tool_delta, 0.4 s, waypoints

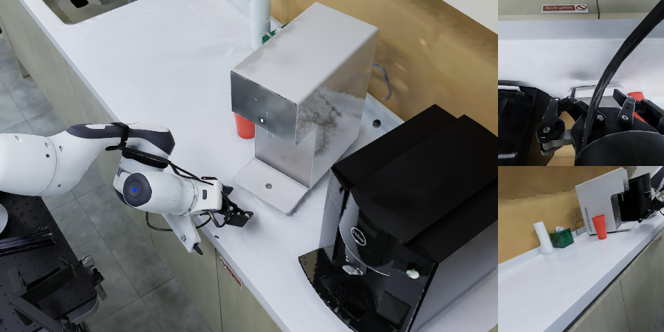R -21 1150 858, 61 68 41, -55 -1 83, 84. Camera 1193, 0 76 65, 100 0 0

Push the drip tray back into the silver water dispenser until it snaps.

R497479529499499499501
